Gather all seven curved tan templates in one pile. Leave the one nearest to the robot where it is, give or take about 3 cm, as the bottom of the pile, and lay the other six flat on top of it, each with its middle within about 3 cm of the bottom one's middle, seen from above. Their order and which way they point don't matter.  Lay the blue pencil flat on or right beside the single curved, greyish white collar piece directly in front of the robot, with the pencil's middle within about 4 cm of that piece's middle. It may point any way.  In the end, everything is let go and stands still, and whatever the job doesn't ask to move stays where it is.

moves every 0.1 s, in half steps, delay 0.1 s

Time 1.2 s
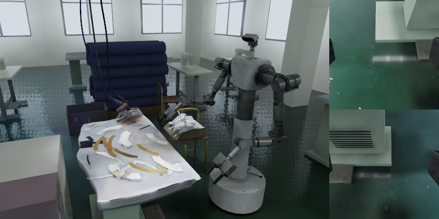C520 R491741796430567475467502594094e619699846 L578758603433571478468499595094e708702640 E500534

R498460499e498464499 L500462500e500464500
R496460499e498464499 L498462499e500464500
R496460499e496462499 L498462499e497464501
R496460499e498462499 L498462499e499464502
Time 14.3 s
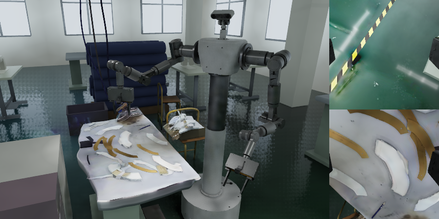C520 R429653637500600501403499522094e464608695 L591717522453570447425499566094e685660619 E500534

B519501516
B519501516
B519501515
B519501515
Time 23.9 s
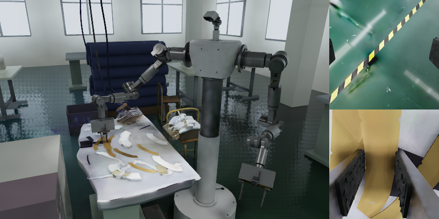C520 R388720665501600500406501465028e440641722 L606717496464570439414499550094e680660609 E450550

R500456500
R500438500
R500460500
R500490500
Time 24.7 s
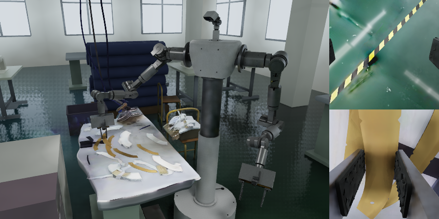C520 R388711665501600500406501465028e438641723 L606717496464570439414499550094e680660609 E450550

R582478472500486500490
R606476466500482500490
R614484461500482500490
R614490461500482500490
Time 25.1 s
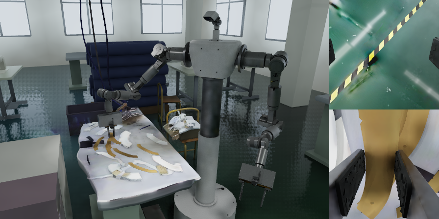C520 R406706659501600500410501456028e444644723 L606717496464570439414499550094e680660609 E450550

R616496462500480500490
R616500462500480500490
R617500460500482500490
R615500459500482500490
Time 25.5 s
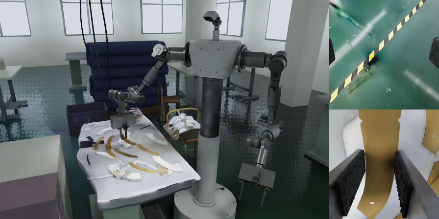C520 R430705651500600500417500444028e453650720 L606717496464570439414499550094e680660609 E450550

R617504460500480500490
R617508460500480500490
R595526468500486500490
R572540474500492500490
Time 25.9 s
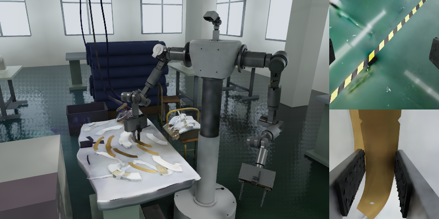C520 R453707643500600500425500433028e463655714 L606717496464570439414499550094e680660609 E450550

R541542487
R517538495
R504520499
R502504500
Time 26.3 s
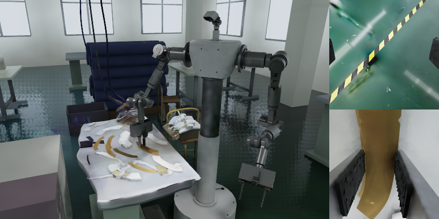C520 R460715640500600501427500432028e469657714 L606717496464570439414499550094e680660609 E450550

hold
hold
R504512489498504500490
R506524477498506500490
R505522485
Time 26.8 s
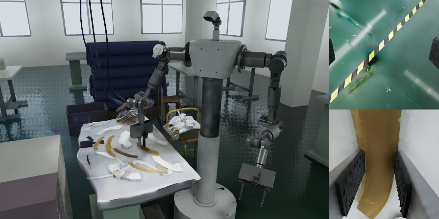C520 R461717639500600500426500433028e469657713 L606717496464570439414499550094e680660609 E450550

R503514494
R500506498
hold
hold
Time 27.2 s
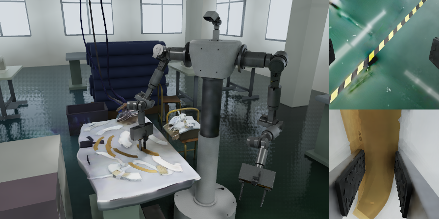C520 R461720637500600500425500434028e471657713 L606717496464570439414499550094e680660609 E450550

hold
R500496514500494500490
R499492526500488500490
R500498524502492500490
R499504516
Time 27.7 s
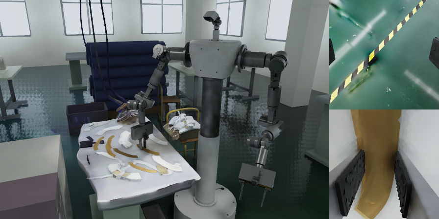C520 R462719639500600499429500430028e470657715 L606717496464570439414499550094e680660609 E450550

R501504508
hold
hold
hold
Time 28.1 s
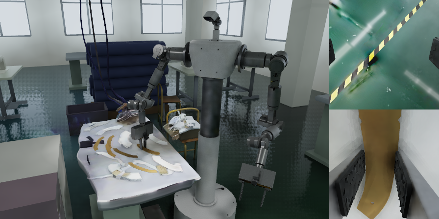C520 R462720641500600500429501430028e470657716 L606717496464570439414499550094e680660609 E450550

R500498500498500500517
R500500498498500500517
R500500500500500500512
hold
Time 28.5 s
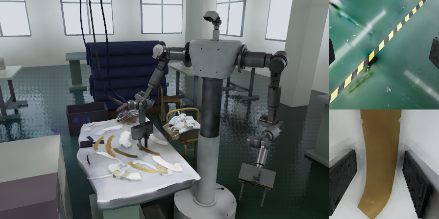C520 R462720641500600500429500429044e470657717 L606717496464570439414499550094e680660609 E450550

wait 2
R498482500
R496464501
R476448508500508500500
R457438515500518500500
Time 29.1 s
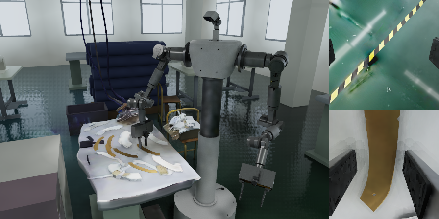C520 R461715642501600500428500430044e468657716 L606717496464570439414499550094e680660609 E450550

R423452523500526502500
R397470532500530500500
R384486538500532500500
R381494540500534500500
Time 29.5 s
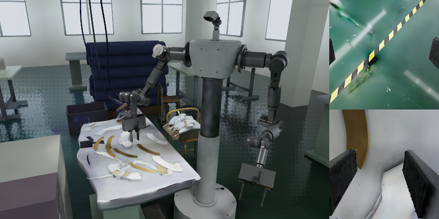C520 R444707647500600500417500445044e461654718 L606717496464570439414499550094e680660609 E450550

R382498538500534500500
R382498538500532500500
R384498538500532500500
R384498538500534502500
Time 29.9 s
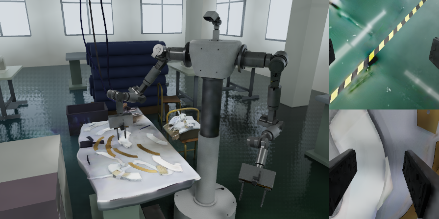C520 R420707655501600500406501467044e452649721 L606717496464570439414499550094e680660609 E450550

R382498538500534502500
R382498538500532500500
R382500536500532500500
R382502536500534500500
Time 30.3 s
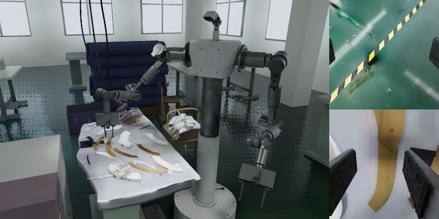C520 R395707663500600500400500490044e443644721 L606717496464570439414499550094e680660609 E450550

R403520530500528500500
R423534523498522502500
R457536513500512500500
R483534505
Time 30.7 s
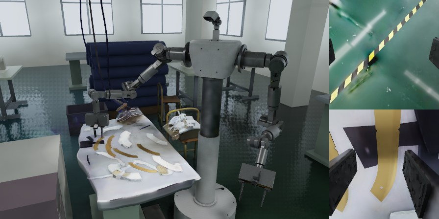C520 R376712669500600500400500509044e436639719 L606717496464570439414499550094e680660609 E450550

R494518499
R498504502
hold
hold
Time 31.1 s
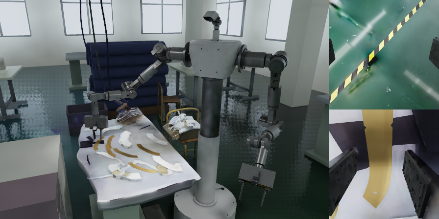C520 R374715670500600500401500511044e436638718 L606717496464570439414499550094e680660609 E450550

R500502498500498500500
R501504496
R501506496500498500500
R500506498
R500504498500496500500
